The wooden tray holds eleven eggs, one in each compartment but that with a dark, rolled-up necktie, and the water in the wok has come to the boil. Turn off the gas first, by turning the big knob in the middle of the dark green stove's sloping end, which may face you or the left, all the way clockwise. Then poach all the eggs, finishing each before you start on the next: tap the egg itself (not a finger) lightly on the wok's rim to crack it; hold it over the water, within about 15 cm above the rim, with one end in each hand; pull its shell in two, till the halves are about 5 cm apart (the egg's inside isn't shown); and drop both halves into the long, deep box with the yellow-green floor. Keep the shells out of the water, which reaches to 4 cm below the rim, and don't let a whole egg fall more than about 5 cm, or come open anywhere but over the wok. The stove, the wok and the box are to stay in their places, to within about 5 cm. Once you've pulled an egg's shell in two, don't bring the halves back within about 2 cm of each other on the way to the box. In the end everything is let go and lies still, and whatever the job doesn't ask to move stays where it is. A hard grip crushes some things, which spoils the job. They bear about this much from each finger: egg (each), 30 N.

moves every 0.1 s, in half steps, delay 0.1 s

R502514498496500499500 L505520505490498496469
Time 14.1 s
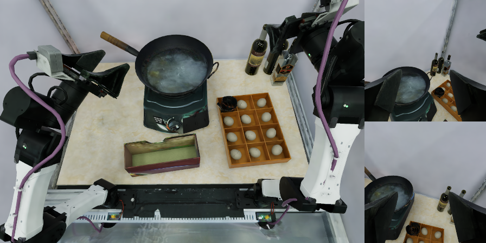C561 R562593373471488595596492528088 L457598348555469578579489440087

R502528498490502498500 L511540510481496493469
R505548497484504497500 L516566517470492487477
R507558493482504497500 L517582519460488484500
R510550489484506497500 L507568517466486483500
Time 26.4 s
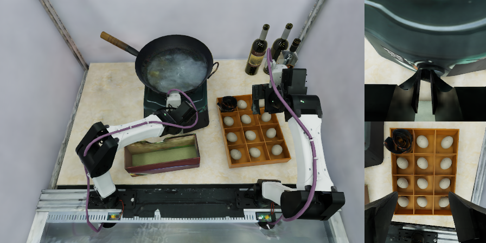C561 R573681365493575566599500510088 L482722371485570570599512510016

L508526487490502523504
L501530484490502511500
L499532480487502508500
L497534479487502508500
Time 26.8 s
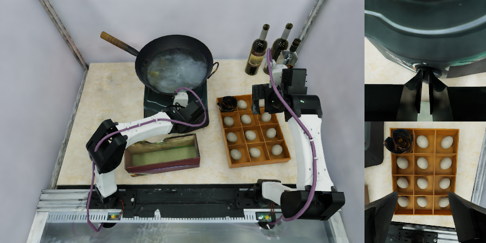C561 R573681365493575566599500510088 L484720372479568571597521509010

L497534479487502508500
L497532479487502508500
L495532481489500506500
L495532481487500506500
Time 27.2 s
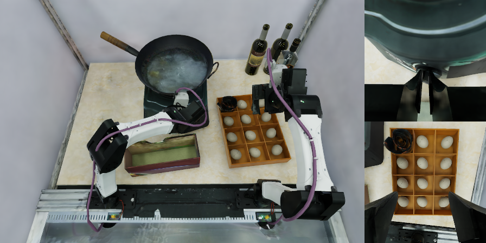C561 R573681365493575566599500510088 L484720372478567571597522509010

L495532481487500506500
L495532479487500506500
L495532481489500504500
L495532481489502504500
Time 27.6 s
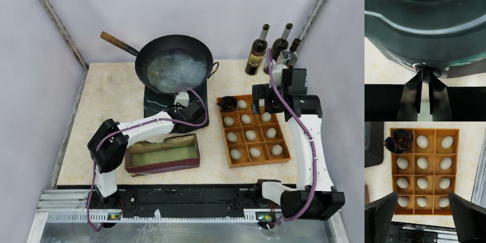C561 R573681365493575566599500510088 L484720372478567570597523509010

L495532481489502504500
L495532479489502504534
L495532481489502504534
L491532482489500506526
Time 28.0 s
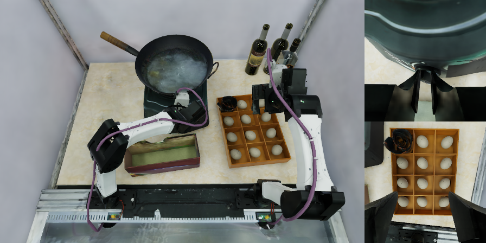C561 R573681365493575566599500510088 L485721371479568570597522508030

L482520485491498509500
L484514487493500507500
L484514487493500507500
L484514487493500507500
L484514487494498497500
L482514487494496489500
L482514487496492473500
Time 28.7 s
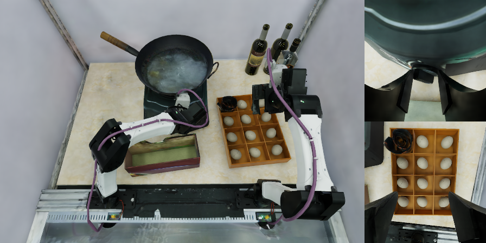C561 R573681365493575566599500510088 L485723371480569570598521508045

L482514487496490461500
L486514486494490450500
L490512488494490446500
L494486509505484442500
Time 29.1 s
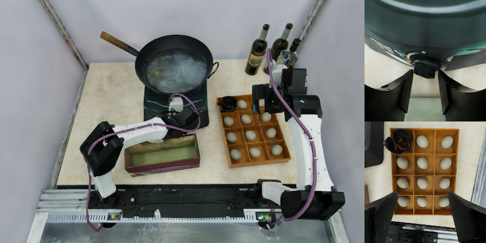C561 R573681365493575566599500510088 L483729366489575565599506510045

L504454527516482436500
L507440533520484449500
L507440535519488467500
L505442535519492481500
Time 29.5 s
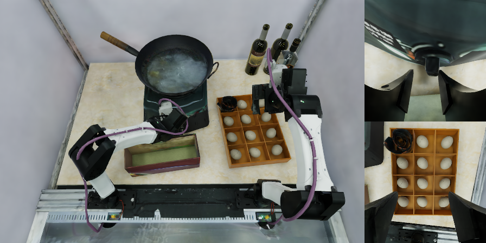C561 R573681365493575566599500510088 L483732364502578563597484516045

L503448533518494487500
L499448530516494490500
L495450530516494490500
L496452528515494492500
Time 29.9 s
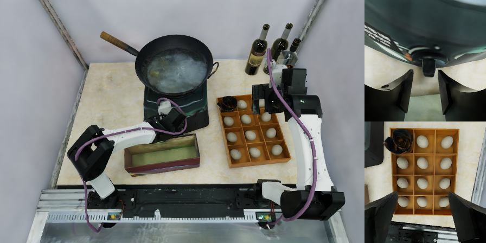C561 R573681365493575566599500510088 L484731365505577564596480517045

L497462522513496496500
L498480514508498499500
L497494508
L497498506
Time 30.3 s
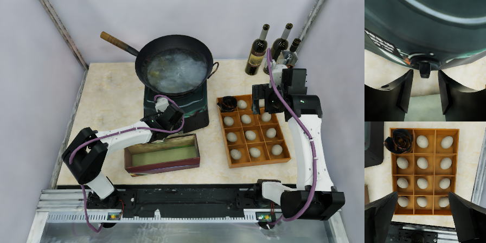C561 R573681365493575566599500510088 L484726368507573568595474518045

L497500506
L499500504
hold
hold
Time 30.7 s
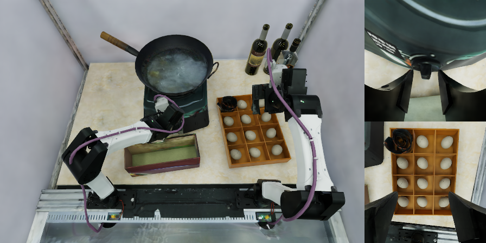C561 R573681365493575566599500510088 L483725368506572569595475518045

hold
hold
hold
L500506498
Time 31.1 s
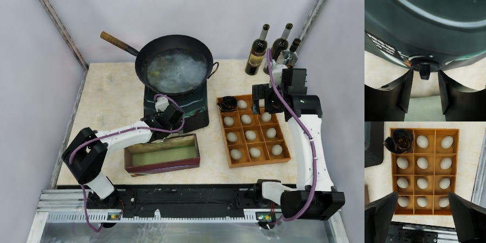C561 R573681365493575566599500510088 L483725368506572569595475518045

L498506498
L498506498
L498506498498500502494
L500506498498500502494
L498506498498500502488
L498504498498500502488
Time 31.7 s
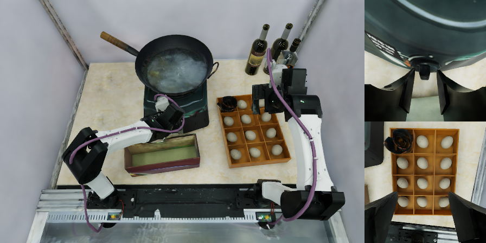C561 R573681365493575566599500510088 L483725369506572569595475518039

L498502498500500500488
L498502498500500500488
L498502498500500500488
L498502498500500500488
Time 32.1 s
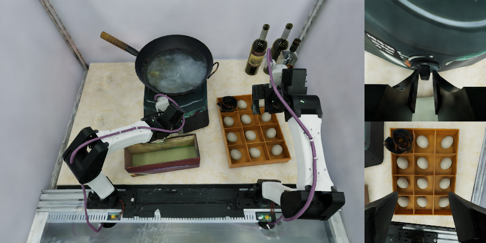C561 R573681365493575566599500510088 L483725368506572569595476518022

L500500498500500500490
L500500498500500500491
L500500498500500500494
L500500498500500500504
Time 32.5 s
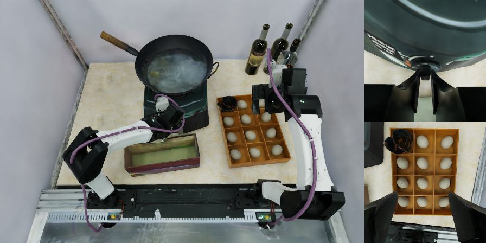C561 R573681365493575566599500510088 L483725368505572569595476518019

L502500498500504510500
L502500498499506518500
L504500501499512534500
L504500503501514547500
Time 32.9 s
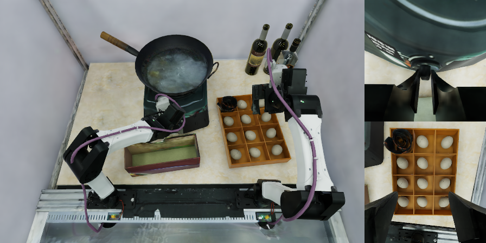C561 R573681365493575566599500510088 L483725369504573568597481516019

L502500500499516555500
L502500500501514557500
L502502500497514556500
L500502500497512556500
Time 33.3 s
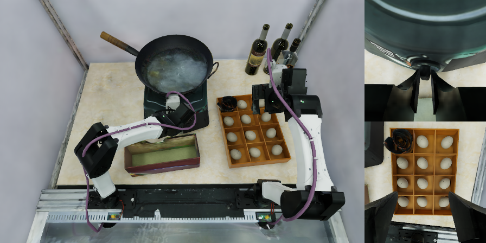C561 R573681365493575566599500510088 L484725369492574567600503508019

L500502500498510540500
L500502500500510528504
L500502500501508518500
L500502500501508516500
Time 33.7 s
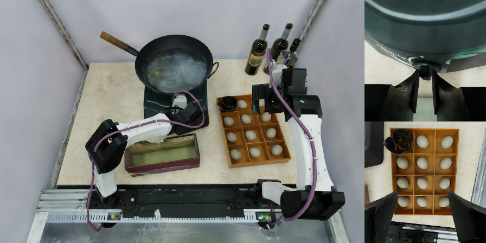C561 R573681365493575566599500510088 L484725369483573566598517507022

L500502500501508516500
L500502500502508514500
L500502500502508512500
L500500500503506509504
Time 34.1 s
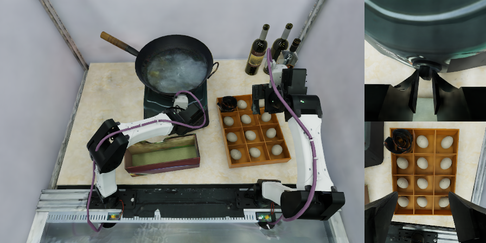C561 R573681365493575566599500510088 L484725369481573566598521505022

L500502500501504506500
hold
hold
hold
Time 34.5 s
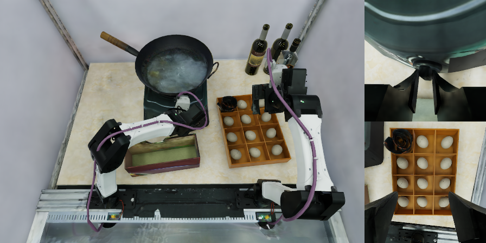C561 R573681365493575566599500510088 L484725369480571567597525503023

hold
R500498500500500500465 L500502500498500498536
R500498500500500500465 L500502500498500498536
R500498500500500500474 L500500500499498496529
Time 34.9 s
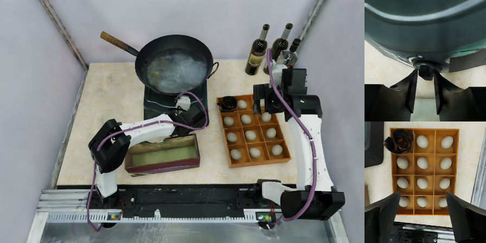C561 R573681365493575566599500510067 L484725368479571567596527501042

R500500500 L500500500500500500500
L500500500500500500500
hold
hold
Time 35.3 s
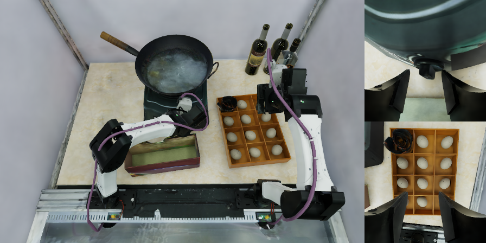C561 R573681365493575566599500510053 L483726368479571567595532496058

L502496502501494494500
L502494502501494492500
L502496502501494492500
L502496502501494492500
L502496500501494492500
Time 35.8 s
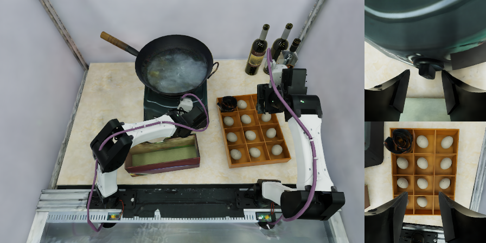C561 R573681365493575566599500510053 L483726368478571567594533495058

L504496501501496492500
L504494501501498494500
L504494501
R507512491496508501500 L506484501502496488500
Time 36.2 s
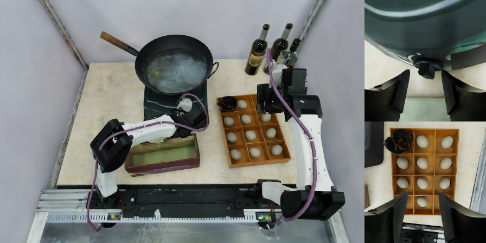C561 R573681365493575566599500510053 L483727368478571566595532497058

R517526484489514502500 L510474502501492478500
R529546470481526505500 L512446500501488466500
R541564458475534506500 L512418500501488456500
R546568451470540507500 L508392499499492453500
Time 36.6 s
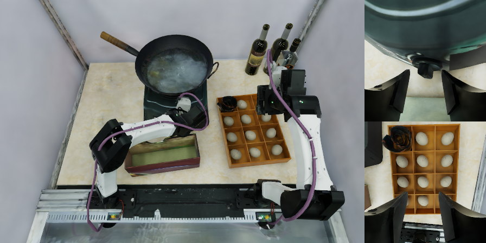C561 R574684363495577564600502506053 L484725368480572566597525502058

R547566449470540507500 L505382495496496459500
R538554451473534506500 L502400488495502469500
R535552455475532506500 L500412490495510479500
R534554453473532506500 L493422491496518487500
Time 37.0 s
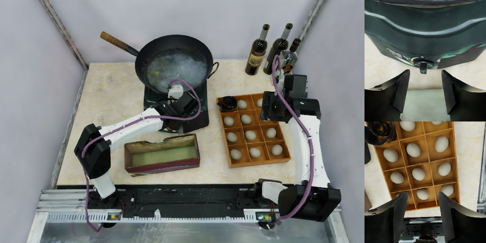C561 R580692359503583555599505488053 L486708370493572569600503507058

R534558451473532506500 L492414499500522490500
R534562449471532505500 L494404511506530491500
R534564449468532507500 L497398518511536494500
R534560451468532507500 L497404520515540496500
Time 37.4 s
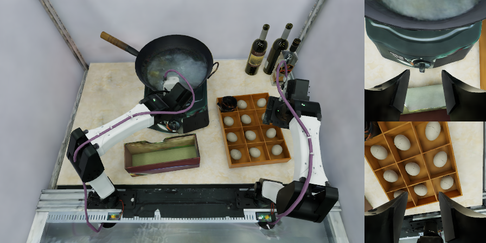C561 R584699354507588547597506474053 L486696372502571570600496501058

R539566447467536507500 L501408531521546497500
R540574440464540509500 L503412543525552496500
R543582434460542510500 L505418556529558495500
R543588432460544510500 L510422564533560493500
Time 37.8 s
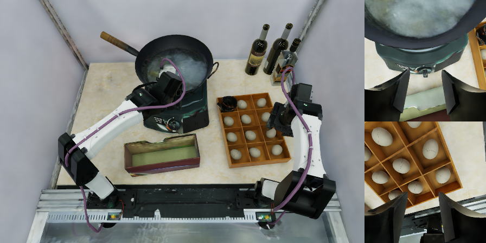C561 R590707349511593535591505458053 L484686377514566574599495486058

R531564446468532507500 L517440543529550495500
R521568457475524504500 L520450540529550495500
R515572470483516503500 L521460536529552495500
R514572474486514502500 L517470533525548494500
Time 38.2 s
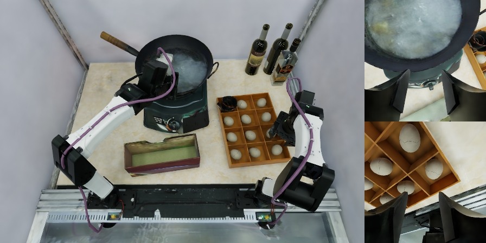C561 R594717343511597521584502445053 L483678386529557577595495468058

R511554480490512500500 L509472544529550495500
R512524490494508499500 L513468547533554493500
R511508496498506498500 L518470550538562492500
R507506491496504499500 L518474550540564492500
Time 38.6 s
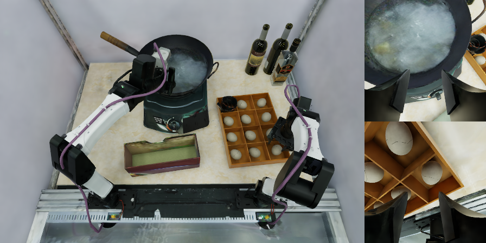C561 R594724341511598517582501442053 L481675394543548577588496453058

R506506487494504499500 L523480544541566494500
R504506485492504501500 L528490541539568494500
R504506485492504501500 L529500533539570496500
R503506484494504501500 L528500527539570494500
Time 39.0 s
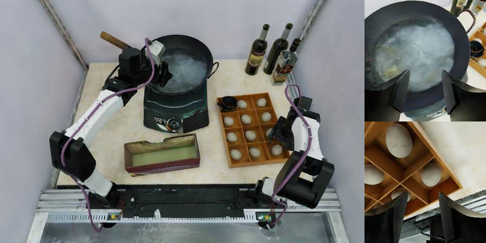C561 R595724342512598518581501441053 L480671403561533572576502435058

R498504488494502501500 L526498516541570494500
R496504489 L527496508541568494500
R495502491 L524494502544568493500
R495502493 L523494498544568493500
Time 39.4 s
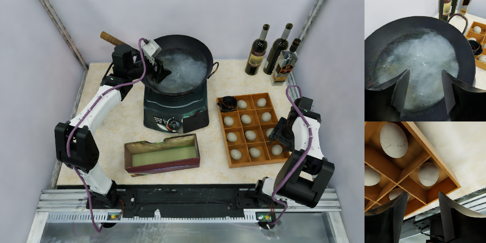C561 R596725340512598516580500440053 L480671408578522559559509419058

R497502495 L519492495546568493500
L517488493546566493500
L516480490548566491500
L514476488548566491500
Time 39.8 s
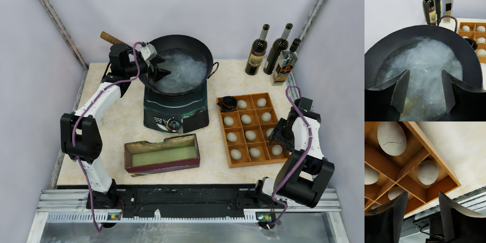C561 R596725340512598515580499440053 L481673411591511541538519410058

L510480485548566491500
L506486485548566493500
L505494481535552495500
L503496478527536498500
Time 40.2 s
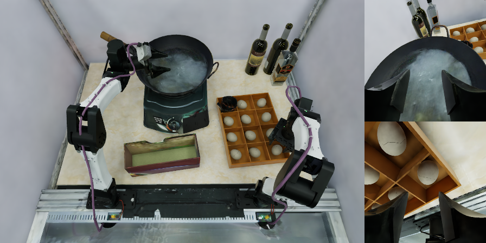C561 R596725340512598515580499440053 L482670413598501519518535408058

L502498474516524499500
L501498478512518500500
L501502482508514501500
L500508486504512501500
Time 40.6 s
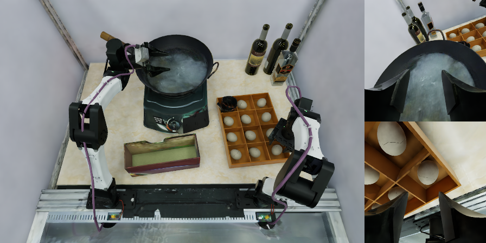C561 R596725340512598515580499440053 L483668411599499510510542410058

L500510490502508500500
L499510496
L498512500
L498514502
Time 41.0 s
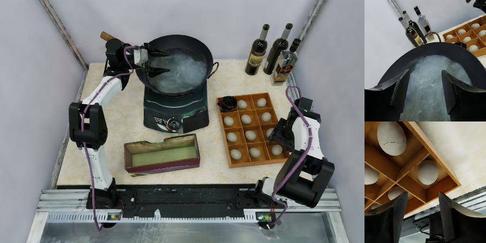C561 R596725340512598515580499440053 L483668409600498505506545411058

L497514504
L500512502
L500510502
L500508500
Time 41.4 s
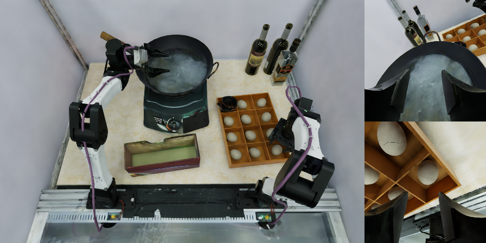C561 R596725340512598515580499440053 L483669409600498505505544411058

L500504502
hold
hold
hold
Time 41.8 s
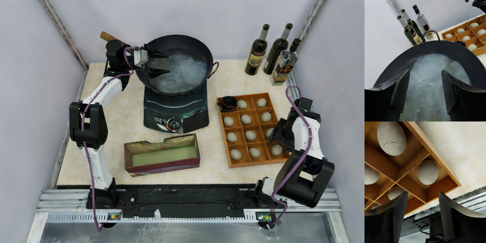C561 R596725339512598515580499440053 L483669409600499505505543410058

R502508498
R507516497500504500500
R511528496
R514534500504506499500
R515536504504506499500
R513532510507504497500
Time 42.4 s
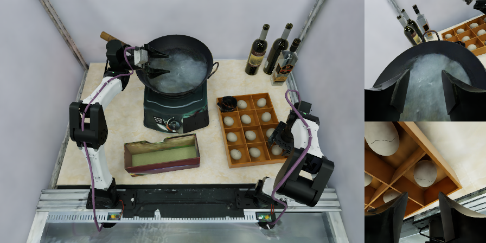C561 R596730337511599512579499438053 L483669409600499505505543410058

R512526516507502497500
R510516516509502497500
R510512514507502497500
R510512514507502497500
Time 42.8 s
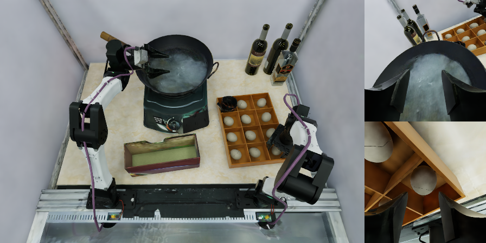C561 R596734337511599512578499438053 L483670409600499505505543410058

R508516511507502497500
R507518509
R507518509
R508510511
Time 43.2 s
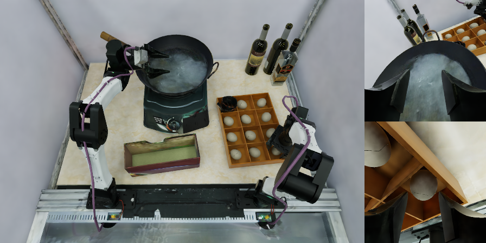C561 R596737337512598513578499438053 L483670409600499505505543410058

R507506509
R505502507
R503500505
R503500505
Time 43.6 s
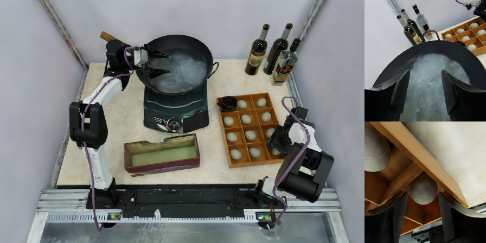C561 R597738338512598514578499438053 L483670409600499505505543410058

R503500505
R503498505
R501498504
hold
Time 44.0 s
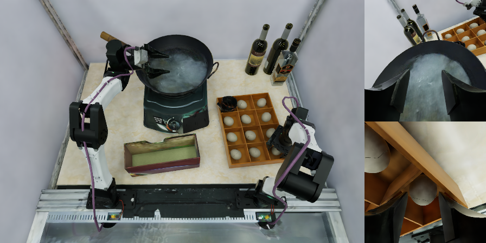C561 R597738338513598515578499437053 L483670409600499505505543410058

hold
R500498502500500500492
R500498502500500500492
R500498502500500500484
R500498502500500500484
R500498502500500500486
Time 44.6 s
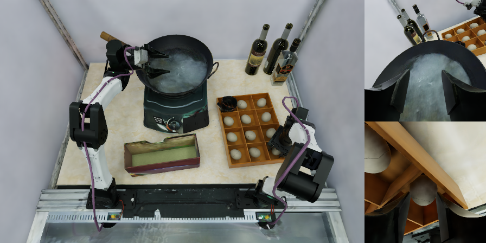C561 R597738338512598515578499437042 L483670409600499505505543410058

R500498502500500500489
R500498502500500500492
R500498502500500500492
R500484502
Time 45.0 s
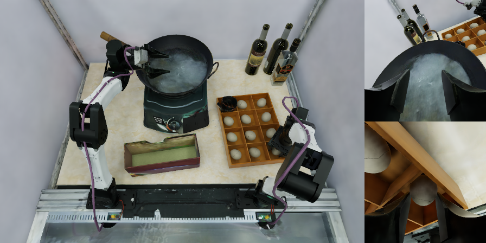C561 R597738338512598515578499437041 L483670409600499505505543410058

R500470502
R500442500
R502414502
R491386505504496499490
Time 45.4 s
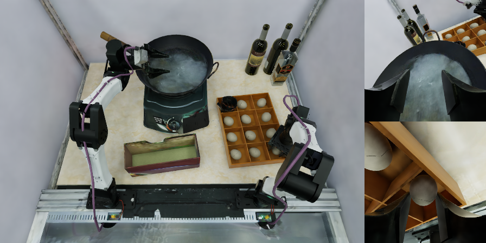C561 R597735339512598514578499437041 L483669409600499505505543410058

R478368501506492499490
R444376507510478500490
R413388513512466500490
R392406519514456502490
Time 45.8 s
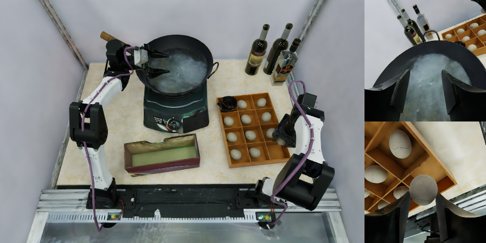C561 R595717343514597522582501442041 L483669409600499505505543410058

R389414525516456501490
R394416530520458499490
R397414536524458500490
R408420534525462498490
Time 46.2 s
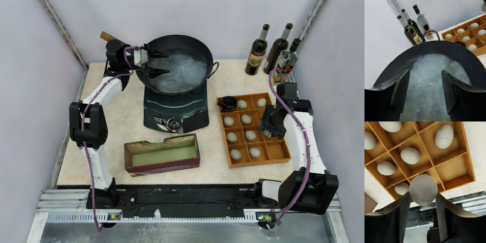C561 R577706349506595532594505466041 L483669409600499505505543410058

R420426534523468498490
R435440528521474497490
R439444529519474495490
R438448533519472495490
